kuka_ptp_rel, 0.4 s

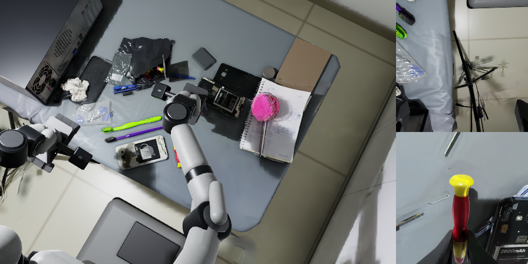R joints -46 -3 -62 -57 -28 43 -63, 526 46 51, 10 1 -99, 99 11 11, 12. L joints -68 99 -88 -142 -6 31 -55, 241 269 192, -2 -1 -100, -100 2 2, 89. Camera 220 -161 1438, 18 11 -98, 49 -87 -1

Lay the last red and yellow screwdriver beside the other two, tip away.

R: PTP_REL {A1 -4.47, A2 11.02, A3 -5.10, A4 -7.08, A5 -1.13, A6 -28.03, A7 -2.65}
R: GRIP(0.0)
L: GRIP(89.1)
